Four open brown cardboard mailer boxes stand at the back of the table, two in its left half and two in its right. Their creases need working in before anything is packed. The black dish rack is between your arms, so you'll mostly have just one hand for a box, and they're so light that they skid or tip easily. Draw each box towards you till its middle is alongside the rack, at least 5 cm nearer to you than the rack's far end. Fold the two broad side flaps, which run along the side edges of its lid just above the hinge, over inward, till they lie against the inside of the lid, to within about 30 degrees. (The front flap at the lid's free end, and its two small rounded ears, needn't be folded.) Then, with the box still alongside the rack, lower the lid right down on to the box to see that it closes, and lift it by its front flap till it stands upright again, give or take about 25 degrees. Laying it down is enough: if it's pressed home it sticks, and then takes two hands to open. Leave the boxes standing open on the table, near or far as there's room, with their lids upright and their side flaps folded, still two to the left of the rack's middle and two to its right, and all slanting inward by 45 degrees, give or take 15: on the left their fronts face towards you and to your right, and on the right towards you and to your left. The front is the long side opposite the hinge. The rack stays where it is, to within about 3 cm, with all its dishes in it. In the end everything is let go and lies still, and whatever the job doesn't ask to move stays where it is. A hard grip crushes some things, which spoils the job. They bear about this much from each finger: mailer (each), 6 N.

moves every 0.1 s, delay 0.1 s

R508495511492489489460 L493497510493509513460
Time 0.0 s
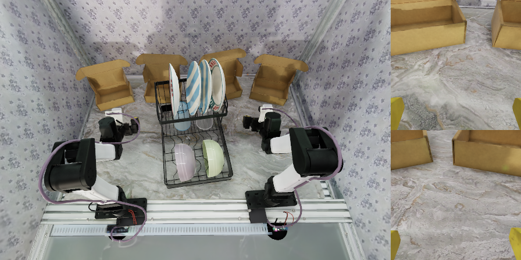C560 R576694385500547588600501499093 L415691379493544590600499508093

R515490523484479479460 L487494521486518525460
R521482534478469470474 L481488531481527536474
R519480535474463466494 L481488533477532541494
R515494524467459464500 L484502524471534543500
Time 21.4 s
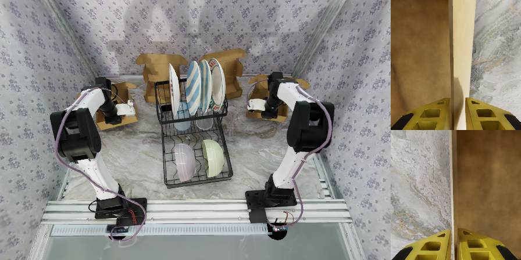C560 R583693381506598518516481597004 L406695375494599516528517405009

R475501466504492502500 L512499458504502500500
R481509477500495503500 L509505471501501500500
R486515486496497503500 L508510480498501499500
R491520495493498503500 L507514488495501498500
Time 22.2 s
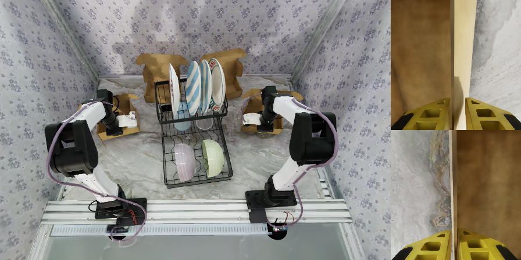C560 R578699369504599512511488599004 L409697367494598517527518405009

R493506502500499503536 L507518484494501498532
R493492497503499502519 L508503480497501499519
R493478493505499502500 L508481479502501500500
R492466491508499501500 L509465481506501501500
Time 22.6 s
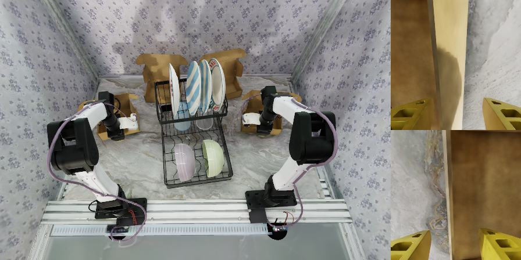C560 R577698370504599515511485598040 L409700365495599514527515405040

R491460490509499501500 L509454483510500502500
R484471490511512511540 L516463483515487491540
R479482492513525522540 L521476483518474480540
R472490497516535532521 L528487489522464470521
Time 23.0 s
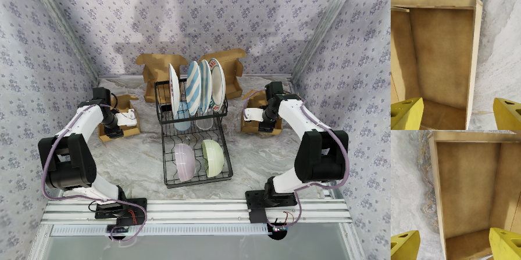C560 R576685370501595531515469594069 L412688365495595530530530409069

R468489508521541538500 L531487503528459465500
R465485517526544540500 L532482513534455463500
R463480523529545542500 L532478519537454462500
R464476527531546543500 L533473523539453461500
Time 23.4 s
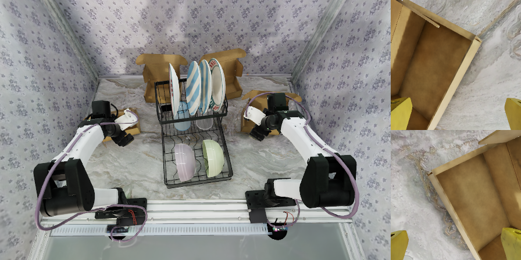C560 R567684366489584553563465570079 L421688361505584554573534441079

R467472530532548544500 L529469527541452460500
R471469532533550544500 L523466527542450461500
R477466532534552543500 L517463527543447461500
R489467528527541533500 L505462522535458470500
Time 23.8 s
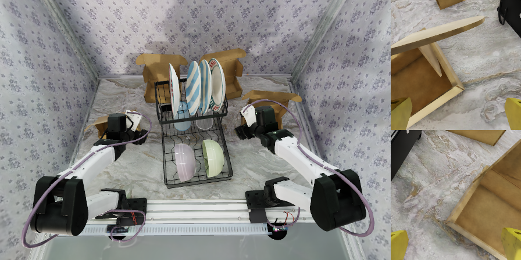C560 R555682369487565575593482532079 L434687366502563578597519483079

R501469524520530523500 L493465518527470479500
R508477520514520514500 L484473511518480487500
R508486514509513508500 L486484504512487492500
R505491511506508505500 L489491500508491495500
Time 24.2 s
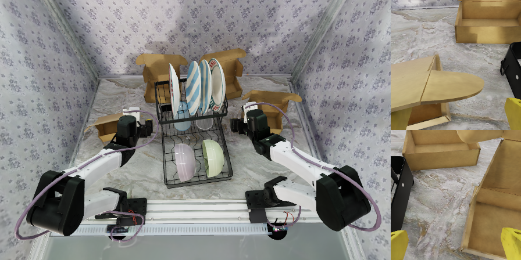C560 R554677373494553585599495511079 L435680370494549587600506504079

R504494509505506503500 L491494498506493497500
R502496507504504502500 L493494499505495498500
R501496504503502501500 L496493500504497498500
R500498502 L498492500504499499500
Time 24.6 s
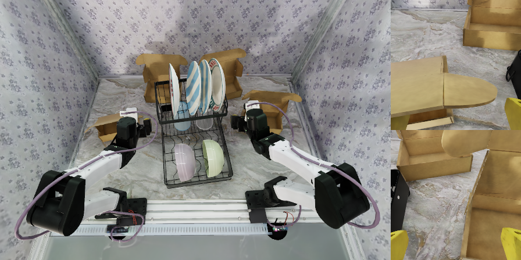C560 R555675375497549587600498504079 L433680370489545588599502511079

L499494500
L500497500
R500502499
R500503499
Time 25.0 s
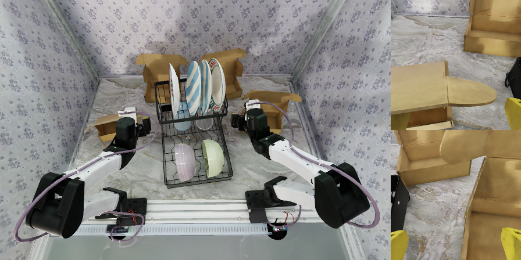C560 R555674375497548588600499504079 L433678370489543590599501512079

R500503499
R499502499
R499502499
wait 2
L497497510504500506500
L494492520509499511500
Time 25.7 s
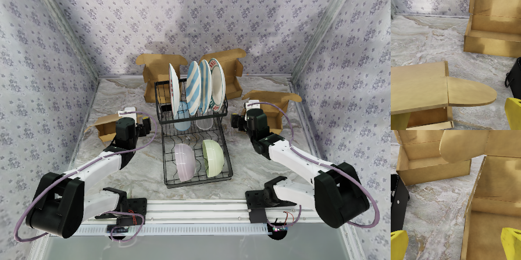C560 R555674375498548588600499504079 L433678371489542590599502512079

L495494526510502512500
L497496526510505512500
L497490524513510509500
L500486523514515506500
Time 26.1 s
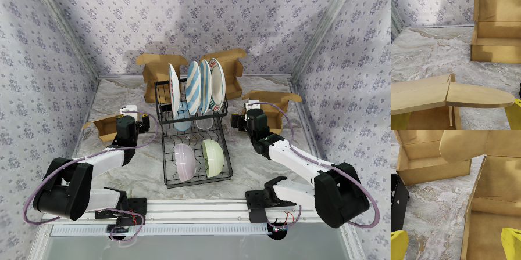C560 R555675375498548588600499504079 L429678377485534593599513512079

L500487521514517502500
L502488520514517500500
L503493518512516498500
L504497516511516497500
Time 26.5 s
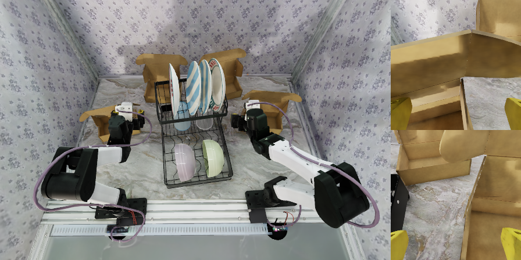C560 R555675375498548588600498504079 L424677383493523597599513504079

L500500512509514498500
L496501508507512498500
L491501503506509499500
L488502499505507499500
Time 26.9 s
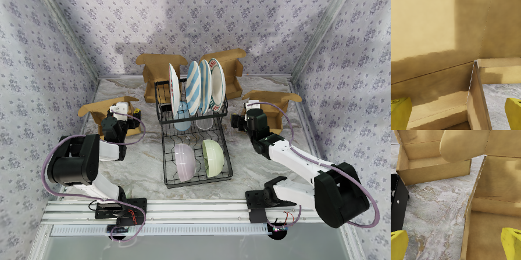C560 R555675375498548588600498504079 L419678386499517599599511499079

L485505496504504500500
L483506496503502500500
L480505497504498499500
L476504497504493499500
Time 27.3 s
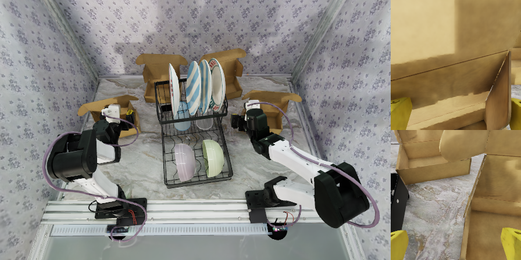C560 R555675375498548588600498504079 L411679384496513599599510502079

L478504498505487496500
L479504498506481493500
L482507498505477491500
L484511497503475490500
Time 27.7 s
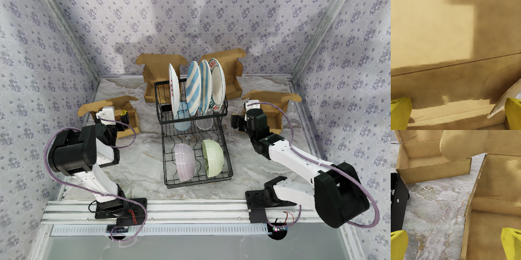C560 R555675375497548587600498504079 L404680383484510598599508515079

L493510498502477490500
L498510499502479489500
L504507502501488492500
L508505505500496496500
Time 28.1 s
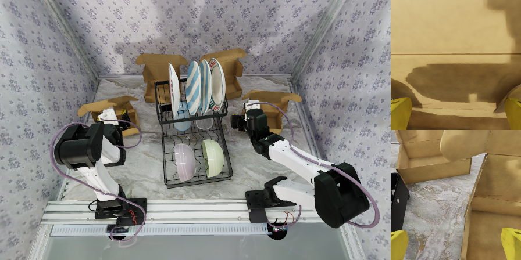C560 R555675375497548587600498504079 L404682382466510594594501534079

L505504506
L505504506
L506504506
L506504506
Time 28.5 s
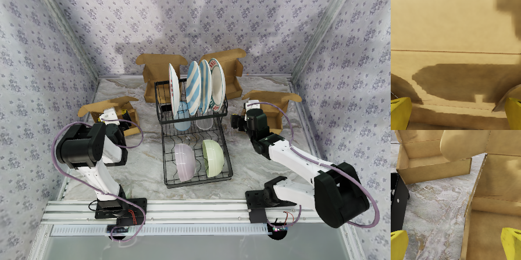C560 R555675375497548587600498504079 L404682381463510592593500537079

L506504506
L506504506
L505503506
L503502505
L501501503
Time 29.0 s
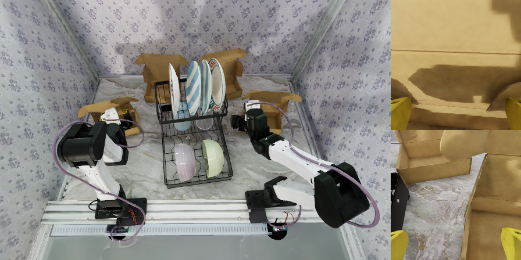C560 R555675375497548587600498504079 L405682383464510593593499536079

L500502501
L500503500
L500503500
L500502500
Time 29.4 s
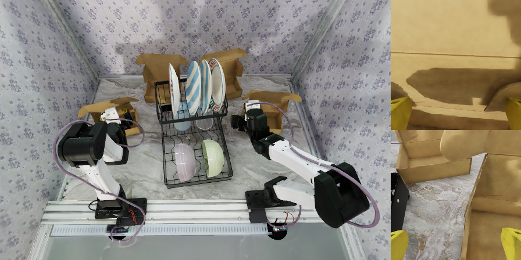C560 R555675375497548587600498504079 L405682383464510593593498536079

hold
hold
R506509507508501500500 L495515491484499502500
R511518515515502500500 L491529482468497505500
R514520523521503500500 L486516476465494507500
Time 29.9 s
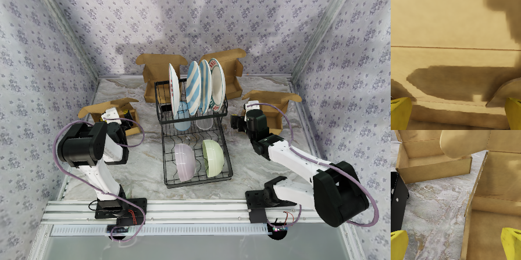C560 R556679375498548588600497504079 L405685382464516592593501536079

R514504532528503502500 L483499475468492509500
R509474543529502504500 L481484477473491509500
R506455549528501506500 L481476479476490509500
R512449538523504505500 L479474485485494507500
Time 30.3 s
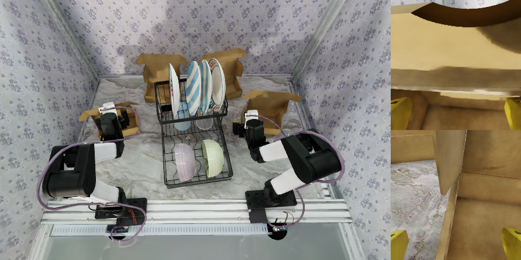C560 R562693381503541591600494499079 L402677378456535583590515541079

R518456526518507504500 L477474490493497505500
R522469507513512502500 L469479491501498502500
R526477497510517501500 L466475495508498501500
R531477497509519501500 L473473501520498497500
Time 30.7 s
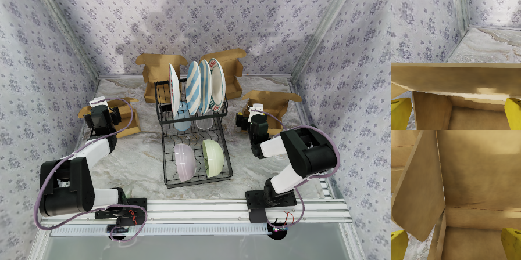C560 R566687385509533594600495492079 L392672375449537578586519547079

R537478499509519501500 L482472506530497495500
R536478506508517502500 L490484507534497493500
R535480510507515502500 L492503504532497491500
R530479516507513502500 L495513501524496492500
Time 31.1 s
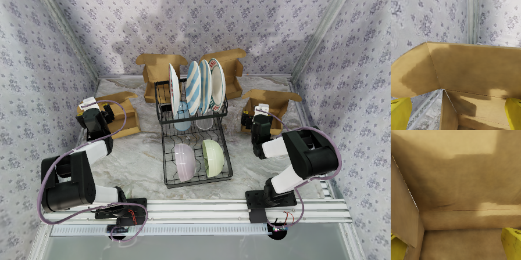C560 R575686385522531593598494479079 L387673377446524581584504554079

R525478522507511502500 L498511500520496494500
R517481518506509502500 L508501501516497497500
R512488512504507501500 L515500500511497500500
R503502485482494496460 L524496502509500502500
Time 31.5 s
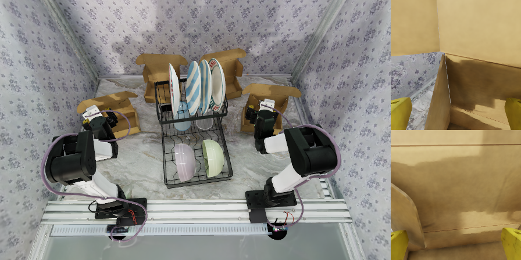C560 R579682389526528592596496474079 L388680378446520581582495556079

R498513464460482490460 L525497502507501502500
R496497455454474486460 L525496502507505503500
R493482455456469484460 L527495504507510503500
R492481456456466482470 L526495504507516506500
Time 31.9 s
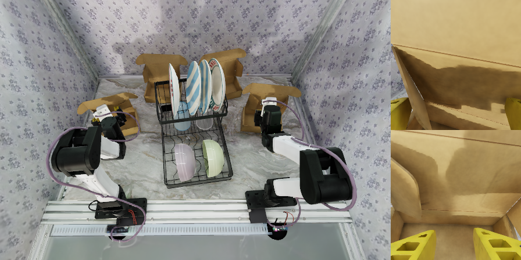C560 R580678383519548586598482488019 L397681382449516585585494553079

R493481456458464482494 L525495505506523509500
R511484465468461476500 L524499503503527511500
R529485474479456472500 L523500502502529512500
R546491478484453468500 L513499498501527511500
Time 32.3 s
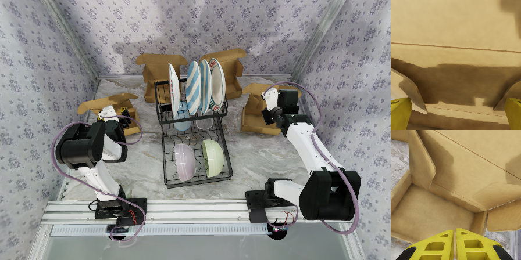C560 R586668375508572569587461531000 L403683384466512593594498534079

R549490483487449465500 L507500495500525511500
R552485490488447462500 L501498493500516508500
R556482493489446460500 L499498493501507505500
R535485497493459471500 L503498493501504503500
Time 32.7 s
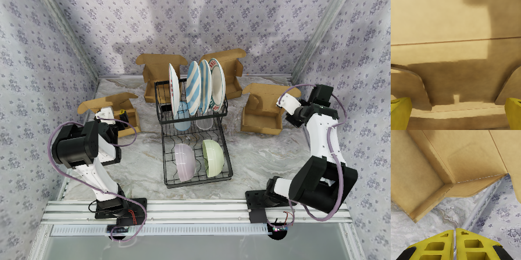C560 R607666372507579561549443566000 L402683385479512597598504521079

R512490498496471483500 L503498493501503502500
R493495498498482493500 L502498493502503502500
R491494500499489498500 L502498493501502502500
R493493501501494499500 L502498493502502502500
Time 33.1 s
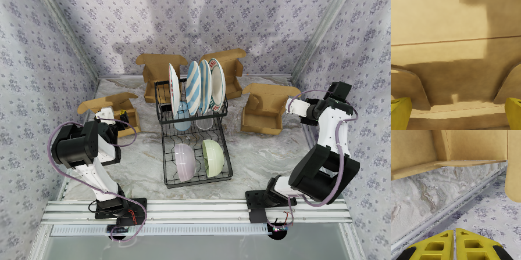C560 R612665371507580560526441576000 L402683385479512597598504520079

R494493501501496501500 L502498493501502502500
R496493502 L501497495502502502500
R497494501 L500496498502501502500
R498496501 L500495499
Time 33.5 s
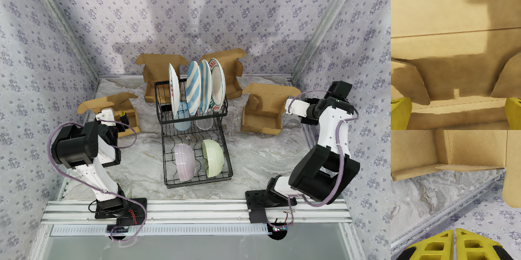C560 R611664371504580560522440577000 L403684383481512597598505519079

L500498500
hold
hold
hold
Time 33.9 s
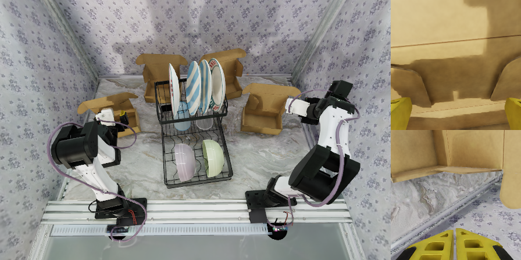C560 R611664371503580560522440577000 L403683383481510598598506519079

hold
R495495512513512508540 L497510488483495506500
R490491523525524517540 L494519475467489513500
R479494525531532528540 L498500473465493523500
R473494523533536536540 L503487476466499531500
R479489521533533544533 L504484482466508540500
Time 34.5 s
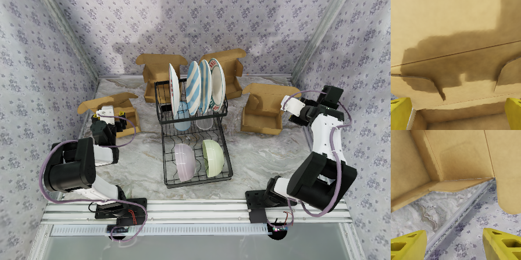C560 R603666374503569572552437558066 L403676378474523594595526520079

R487486520534529549514 L505479487466514546500
R498483518535528550500 L505480489464519549500
R502481515535527549500 L506482491463522550500
R506481515533524545500 L506489493460525548500
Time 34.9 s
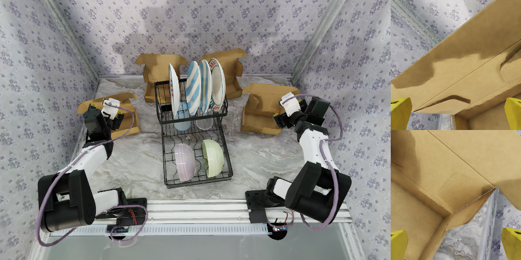C560 R598669377498554584586458529080 L403665377474533591578562500079

R506479517533521540500 L506495493458527547500
R506485523527514528500 L507501492456528541491
R504496528521508517500 L508509491454528536491
R500501526515504509500 L509521487452522521494
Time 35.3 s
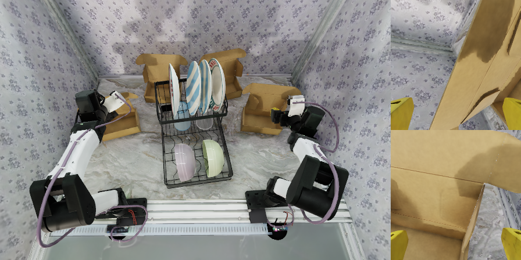C560 R599671383499534594600494504080 L403656381477554581536582456071

R494503520512503504500 L509526482452516507500
R492496512511504501500 L504518494461509501500
R491492507510505499500 L500508506469505498500
R494488498514505496500 L502504502479503498500
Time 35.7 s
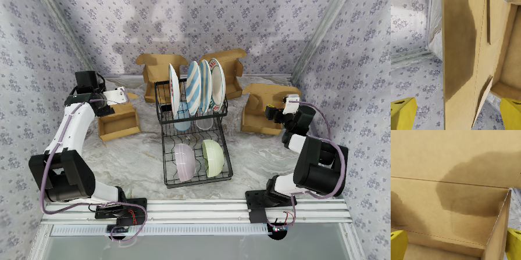C560 R593673388494529595600500506080 L403659386481576562523564427070

R497488491517505493500 L504504492485502497500
R499492485518506492500 L505506480488501498500
R500492484519505491500 L504504482491501498500
R498496487517505491500 L503500487493500498500
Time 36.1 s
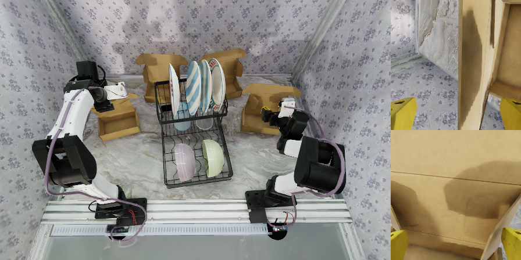C560 R590675385494521598600497507080 L403660387482581556523558422070

R498500489515505491500 L503499489495500498500
R494503494511503493500 L502499490495500499500
R492505498507502494500 L502501491496500499500
R494499503507500494500 L501502492496500499500
